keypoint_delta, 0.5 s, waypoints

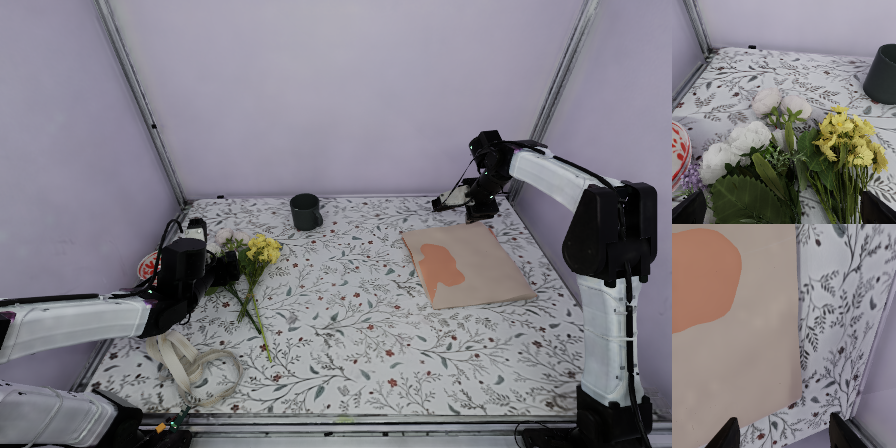R 346 543 682, -3 91 40, -9 -41 91, 56. L -297 545 523, -8 40 91, 99 -3 10, 93. Camera 674, -1 65 76, 100 2 0

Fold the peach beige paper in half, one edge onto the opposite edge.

R502503496499503491499502500 L500500500
